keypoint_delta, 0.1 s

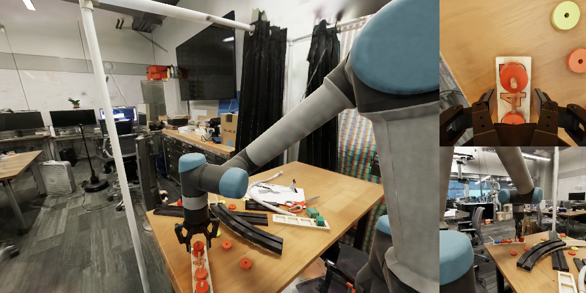R -80 451 472, 1 100 0, 98 -1 20, 48. Camera 512, -1 25 97, 100 3 0

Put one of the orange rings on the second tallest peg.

R509506449496499499504499501
